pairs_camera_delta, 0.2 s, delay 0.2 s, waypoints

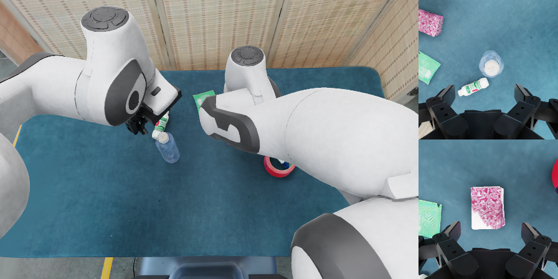R 85 -55 826, 1 38 93, 48 81 -34, 85. L -144 -55 668, 3 38 92, -62 73 -28, 85. Camera 843, -3 -38 -92

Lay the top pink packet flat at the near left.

R: position x=+0 y=+0 z=+15 rotation rx=-0.1 ry=+0.2 rz=-0.9 | L: position x=-2 y=+1 z=-2 rotation rx=-0.2 ry=-0.3 rz=+0.0
